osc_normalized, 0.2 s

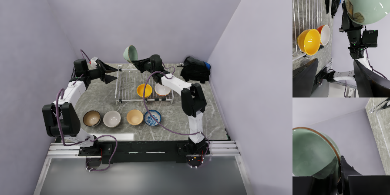R 516 65 245, 73 65 -20, -28 1 -96, 6. L 404 183 258, 55 -80 -26, 9 -25 96, 67. Camera -123 9 855, 51 -2 -86, -2 -100 2

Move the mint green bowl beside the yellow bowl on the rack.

[-0.139, 0.120, -0.075, -0.288, 0.107, -0.043, 1.00, -0.226, 0.101, 0.048, 0.018, 0.003, -0.072, -0.53]
